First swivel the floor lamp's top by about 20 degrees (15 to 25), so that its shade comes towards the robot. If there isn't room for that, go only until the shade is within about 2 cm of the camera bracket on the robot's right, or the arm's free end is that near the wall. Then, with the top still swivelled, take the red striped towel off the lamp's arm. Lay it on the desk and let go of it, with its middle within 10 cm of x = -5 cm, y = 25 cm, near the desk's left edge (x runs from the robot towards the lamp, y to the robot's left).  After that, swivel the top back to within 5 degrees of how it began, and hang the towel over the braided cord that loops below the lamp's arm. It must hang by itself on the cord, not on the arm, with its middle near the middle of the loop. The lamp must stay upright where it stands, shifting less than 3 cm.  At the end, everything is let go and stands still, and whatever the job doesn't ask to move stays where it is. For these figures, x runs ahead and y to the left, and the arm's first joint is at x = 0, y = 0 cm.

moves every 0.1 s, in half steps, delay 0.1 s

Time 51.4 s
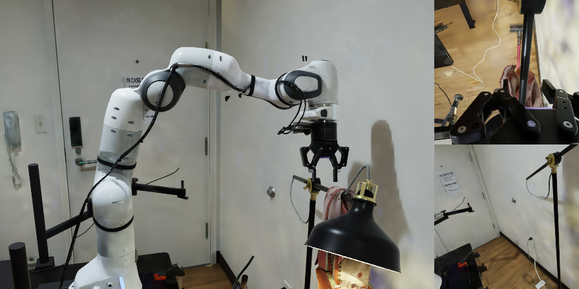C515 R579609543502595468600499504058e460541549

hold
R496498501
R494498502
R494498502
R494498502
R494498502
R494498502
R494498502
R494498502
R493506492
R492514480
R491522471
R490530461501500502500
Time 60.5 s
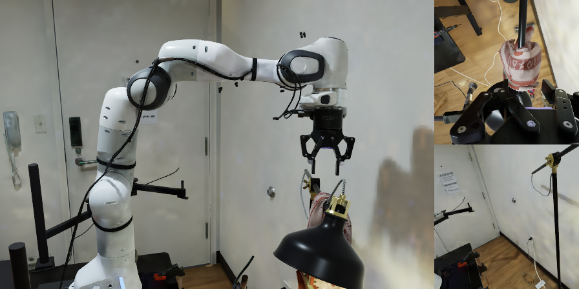C515 R571594515497598479599500487058e456539542

R493490435
R495492449
R497502461
R499510469
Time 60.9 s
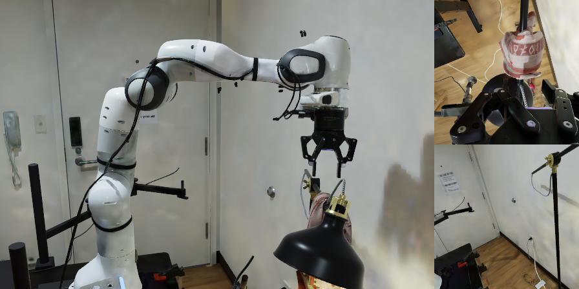C515 R570593509497598478599501487058e456539541

R499514471
R499518471
R499518471
R499520471
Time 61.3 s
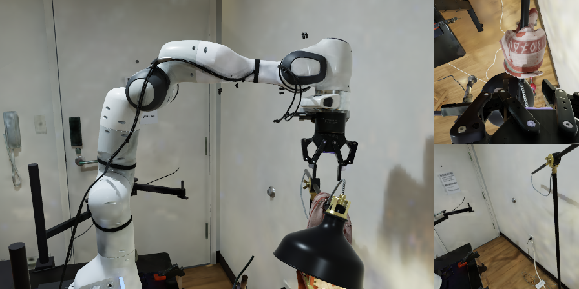C515 R570595507495597478599502487058e457540540

R499520471494498495500
R500514473494498495500
R501510477494498495500
R500506479494498495500
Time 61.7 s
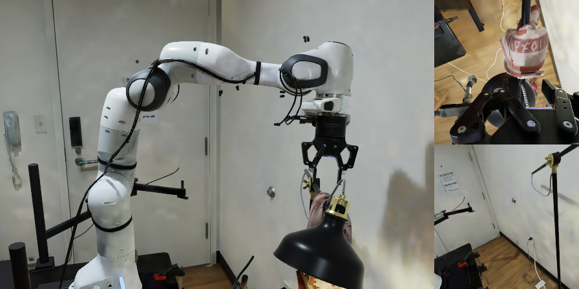C515 R570597506495597478599503487058e457540540

R500504479494498495500
R500504479494498495500
R500504479494498495500
R499504482496498495500
R496502489
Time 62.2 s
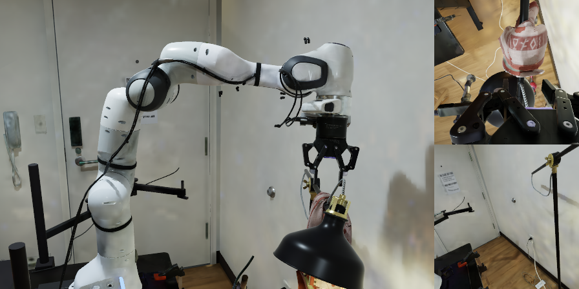C515 R571597504496597477599501487058e457540540

R493498496
R492496500
R494496502
R499498502
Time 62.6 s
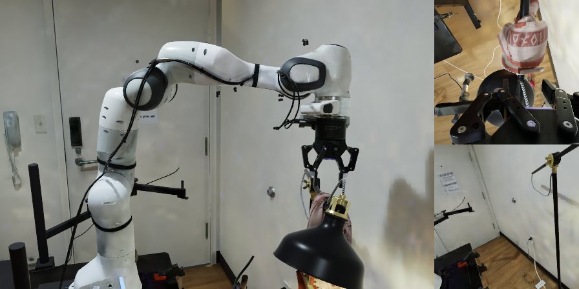C515 R570597503497597476599500487058e455539540

hold
R503502503
R503502503
R503500503
R503500503
R505500503
R505500503
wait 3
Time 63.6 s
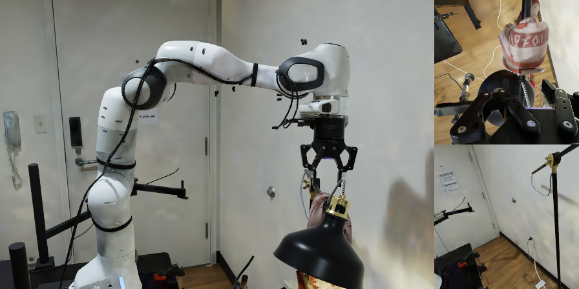C515 R570597503497597476599500488058e455539540

hold
R500514487
R499526477
R496540468
R494548460
R491552463
R491550469
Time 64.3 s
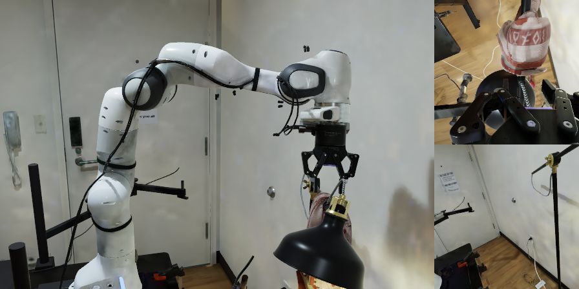C515 R570602501497597476599500487058e455539539

R490548476
R492548480
R493534483500498500460
R492522486500498500460
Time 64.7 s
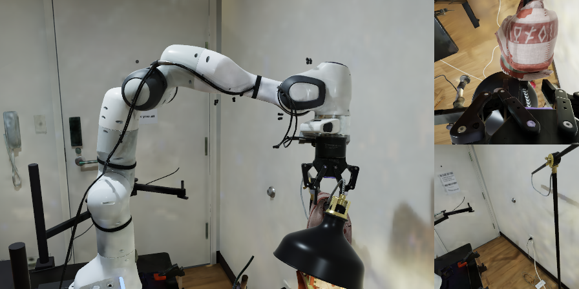C515 R570609498497597476599500487056e455539539

R493510490500498500460
R491504490501500502460
R491504492501500502466
R491504492501500502476
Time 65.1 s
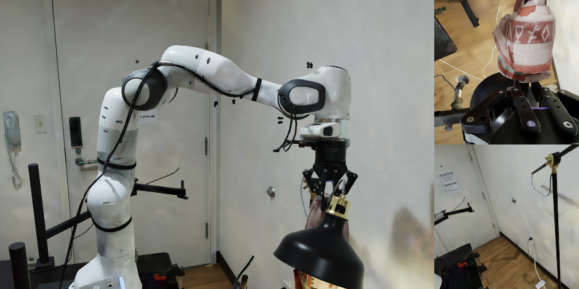C515 R570610498497597476599500488020e455539539

R491504492501500502485
R491504492500500500485
R491504492500500500485
R491504492
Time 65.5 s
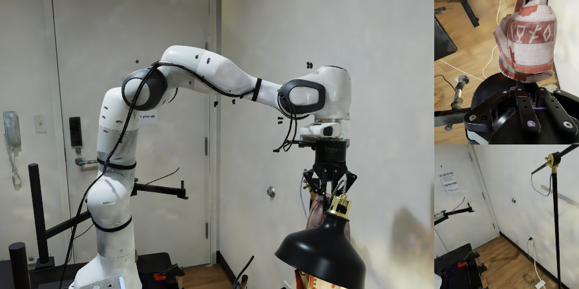C515 R570610497497597476599500488016e455539539

R491504492
R493504492
R496504493
R493510492502502501490
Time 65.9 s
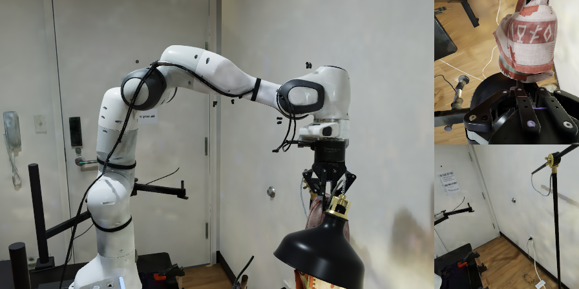C515 R570610498498597476599500488016e455539539

R491516490504502501490
R489522491506502500490
R486530490511504501490
R484536490511506501490
R483542491513506502490
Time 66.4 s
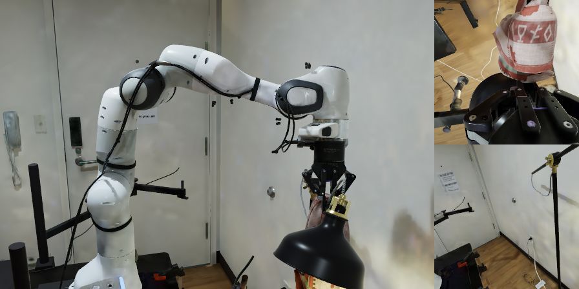C515 R570610498499597477599498489016e454538539

R480548489513506502490
R478556490514508504490
R476562489514508504490
R474568489512510507490
